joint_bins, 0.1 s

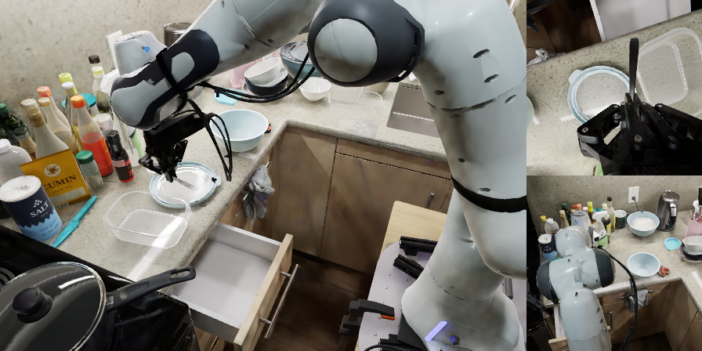R joints 8 31 -12 -97 8 125 8, 660 -31 101, -6 0 -100, 25 97 -2, 8. Camera 167 482 674, 32 -69 -65, -91 -42 0

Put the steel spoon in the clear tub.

129 133 131 138 125 117 122 0
